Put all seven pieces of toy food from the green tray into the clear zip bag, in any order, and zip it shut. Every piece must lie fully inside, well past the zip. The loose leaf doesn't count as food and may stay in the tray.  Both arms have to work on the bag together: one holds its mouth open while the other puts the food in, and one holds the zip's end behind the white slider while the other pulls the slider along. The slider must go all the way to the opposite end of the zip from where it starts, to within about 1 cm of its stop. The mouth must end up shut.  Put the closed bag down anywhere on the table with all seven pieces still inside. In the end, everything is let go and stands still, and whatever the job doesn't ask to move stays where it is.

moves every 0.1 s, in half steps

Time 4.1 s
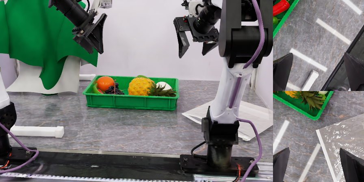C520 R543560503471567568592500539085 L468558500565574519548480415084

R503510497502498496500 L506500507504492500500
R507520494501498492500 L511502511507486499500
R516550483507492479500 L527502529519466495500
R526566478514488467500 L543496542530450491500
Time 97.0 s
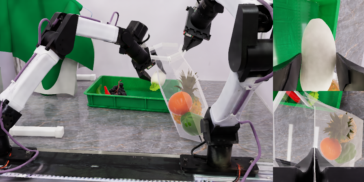C520 R535554490474566570594535502001 L520595550557566549577437496054

L424468458
L402458444496498500490
L395444441
L400440433494498500490
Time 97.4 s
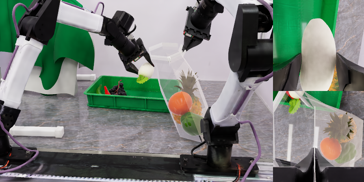C520 R535554490474566570594535502001 L506584542557565550577436497054

L409442421491500501490
L425448410486500503490
L430460397478500506490
L444466390471498507490
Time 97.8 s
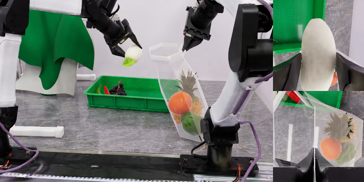C520 R535554490474566570594535502001 L495564531560561552573432495054

L457470385466496508490
L482472382464494509490
L505466379461494510490
L532456388464492509490
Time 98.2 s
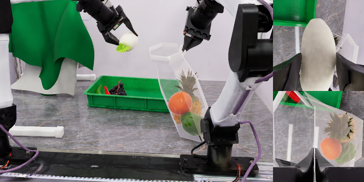C520 R535554490474566570594535502001 L493550515562563547572430500054

L543454397466488510490
L564472414467486512490
L584500429465484516490
L594552461467486521490
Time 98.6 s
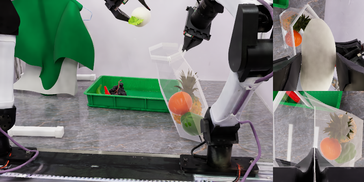C520 R535554490474567570594535502001 L505530500567560543566425503054

L592592482470486526490
L584610500475486529490
L583602509481486525490
L572588508485490520490
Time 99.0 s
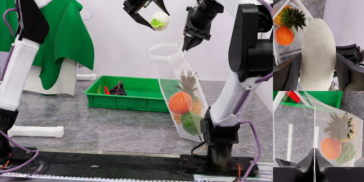C520 R535554490474567570594535502001 L519535498564565541568428510054

L557584504488492519490
L531580504487492521490
L516574504488492519490
L507572503490494520490
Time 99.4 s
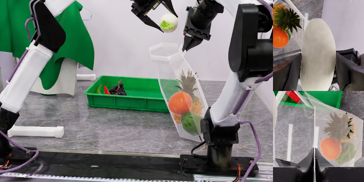C520 R535554490474567570594535502001 L523536499563566541568428511054

L506572502490494520490
L506568502490494520490
L506564500490496518490
L508560501491496516490
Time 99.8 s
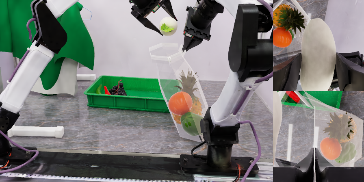C520 R535554490474567570594535502001 L523540499560569541571431514054

L508550501493498512490
L506532502494498508490
L504516502
L501504503
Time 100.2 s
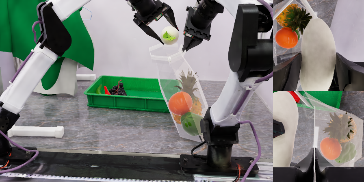C520 R535554490474567570594535502001 L524546499555574539575436517054

L500492500
L496484498
L498480499504500495490
L500484500
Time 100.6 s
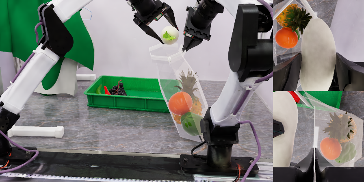C520 R535554490474567570594535502001 L524546499555574539574435517054

L500494500
hold
L501496498
hold
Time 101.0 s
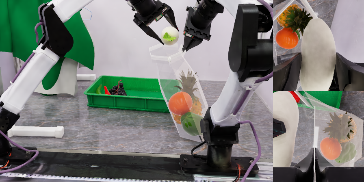C520 R535554490474567570594535502001 L524547499554574539575436517054

L500492500
L498480499502500494490
L496472498503500493490
L496476498502500494490
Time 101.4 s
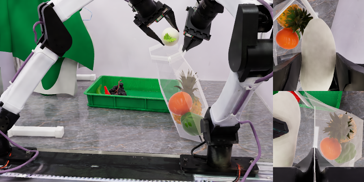C520 R535554490474567570594535502001 L524546499555574539575436517054

L498486499
hold
L500504500
L500516500
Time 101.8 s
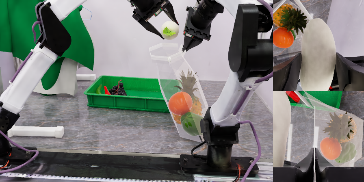C520 R535554490474567570594535502001 L524542499558570541572432515054

L502528501495500507490
L502528501495500507490
L504526502496500505490
L504524502498502506490
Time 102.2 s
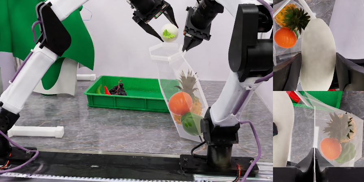C520 R535554490474567570594535502001 L524546499555574539575436517054

L503510503
L501478503503502493490
L502474501504500491490
L500476500503500493490
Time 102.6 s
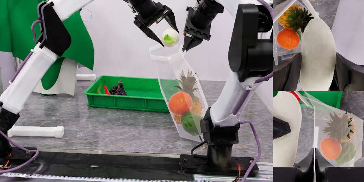C520 R535554490474567570594535502001 L524548499554574539575436517054

L498480499
L494482498
L496488498
L496488498
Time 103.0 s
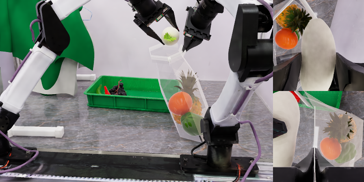C520 R535554490474567570594535502001 L524546499555573539574435516054

L496492498
L498496499
hold
L500506500
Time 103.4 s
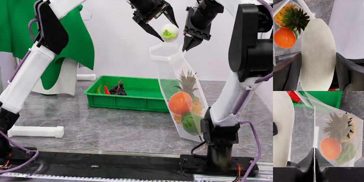C520 R535554490474567570594535502001 L524544499557572540573433516054

L502512501
L502514501
L502514501
L502514501
L502510501
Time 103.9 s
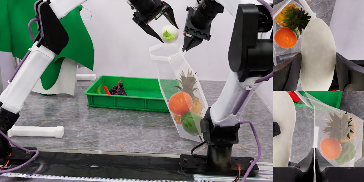C520 R535554490474567570594535502001 L524545499556573540574434516054

L502504501
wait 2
L503518503
L503534503
L500556504
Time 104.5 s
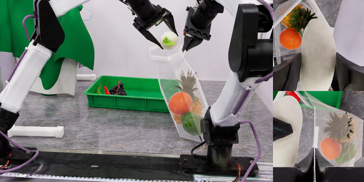C520 R535554490474567570594535502001 L523552498552577538577439518054

L500546506503502493490
L504524510508502486490
L507510514510502482490
L510490517509500484490
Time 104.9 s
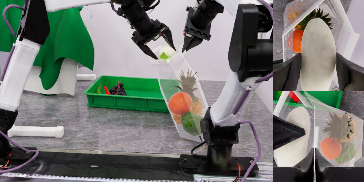C520 R535554490474567570594535502001 L522562497553577536577439518054

L506484516507500488490
L505476513506500490490
L501482509505500493490
L497486507
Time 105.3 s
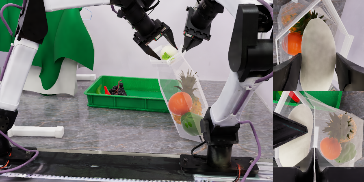C520 R535554490474567570594535502001 L524561498556574538574435517054

L493488506
L493488506
L494490504
L497496503
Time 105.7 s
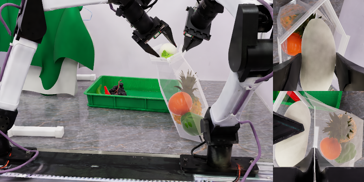C520 R535554490474567570594535502001 L523559499557573539573434517054

hold
L501504498
L500504500
L501504498
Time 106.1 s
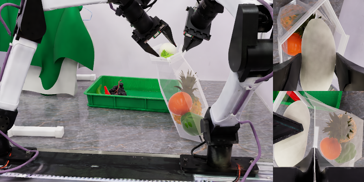C520 R535554490474567570594535502001 L523559499557573539574434516054

L500504500
L500504500
L501504498
L501504498
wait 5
L503504508
L504508517
L504512526
L506516533
L508516527502500501519
L511516520501502503519
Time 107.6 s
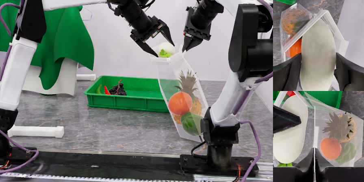C520 R535554490474567570594535502001 L522559502557572540573434516062

L514516512499502502518
L514516508
L513514510
L511512509
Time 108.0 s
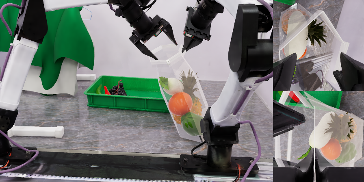C520 R535554490474567570594535502001 L523560502557572539573434516072

L510510508
L503498503
L500478500
L493446491
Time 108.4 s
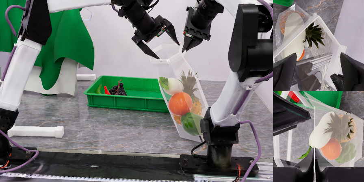C520 R535554490474567570594535502001 L525558504557572539573433515072

L487424484
L454428485501500507500
L423444487504500512500
L382496503514500528500
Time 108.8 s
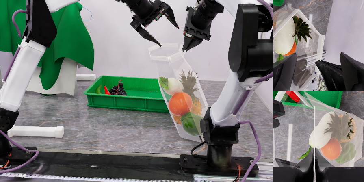C520 R535554490474567570594535502001 L522547504559570541572432513072

L356514524526500530500
L340516542543502533500
L348500558556504526500
L365496569564506524493
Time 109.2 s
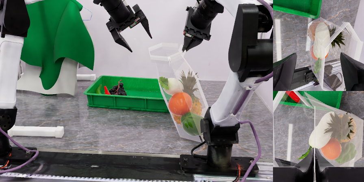C520 R535554490474567570594535502001 L501553507547574547583444506072

L374506573565506525493
L378514579566506528475
L379518582568506530479
L382518585568506530464
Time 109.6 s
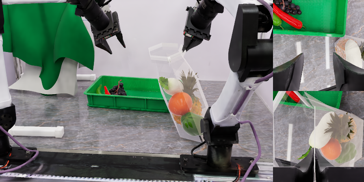C520 R535554490474567570594535502001 L479560518538565565590459488043

L385514589570508529477
L389514590568508528466
L393516592568508528480
L402516596567508526482
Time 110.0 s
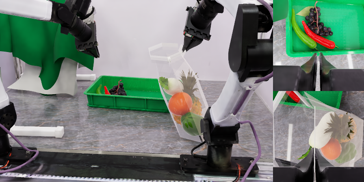C520 R535554490474567570594535502001 L460569531530552580595479478001

L410518597565510525500
L430518595559510520500
L452516590554512516500
L483512573543512511500
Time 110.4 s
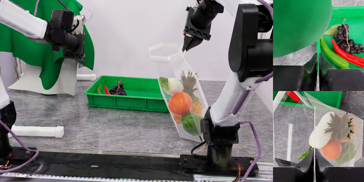C520 R535554490474567570594535502001 L447576545526537589596496473000

L500514552530512506500
L509498525521510502500
L511486511516508498500
L506488500512504498500
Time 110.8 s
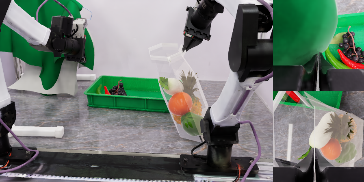C520 R535554490474567570594535502001 L447577551529530591595501469000

L503496497505502498500
L500504494
L501506492
L501508492
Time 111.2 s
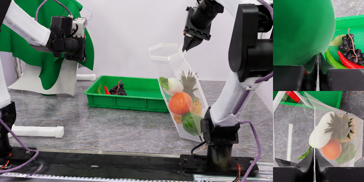C520 R535554490474567570594535502001 L447577551529528591595502469000

L500504494
L502498496
L503494499
L503494499
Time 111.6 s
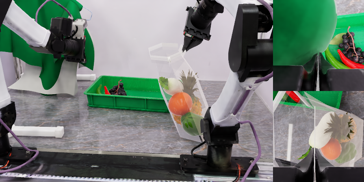C520 R535554490474567570594535502001 L447577550529529591595502469000

L501496498
L501496498
L501496498
L502496505
L504496512
L504496521
L507496531
L506496542
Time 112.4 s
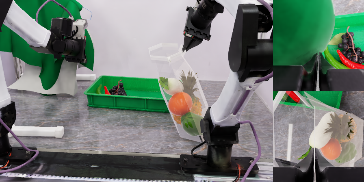C520 R535554490474567570594535502001 L448578551530529591595501468000

L506492548
L505490550
L503488549
L506490548
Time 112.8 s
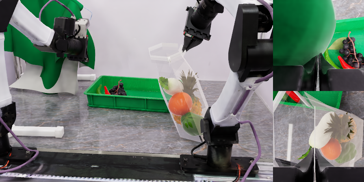C520 R535554490474567570594535502001 L449578556530529591595501468000

L504492547
L503494545
L504494543
L501494533
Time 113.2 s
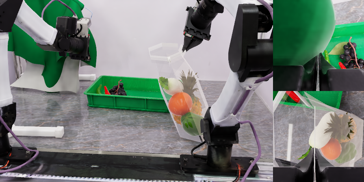C520 R535554490474567570594535502001 L450578560530529591595501468000

L500494526
L496494520
L497494518
L497494518
